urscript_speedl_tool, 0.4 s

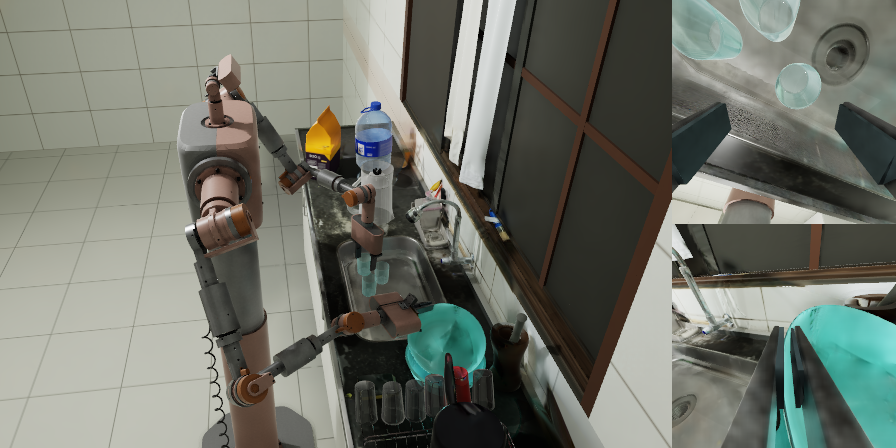R 266 1158 1273, 87 17 46, 45 7 -89, 4. L 105 1303 1672, -2 100 0, 57 1 -82, 78. Camera 1445, 0 56 83, 100 0 0

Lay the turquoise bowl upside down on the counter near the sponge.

speedl(in_tool([0.056, 0.000, -0.033, 0.02, 0.14, 0.24]), a=5) # right
rq_move(255) # right
speedl(in_tool([0.000, 0.000, 0.000, 0.00, 0.01, 0.02]), a=5) # left
rq_move(0) # left
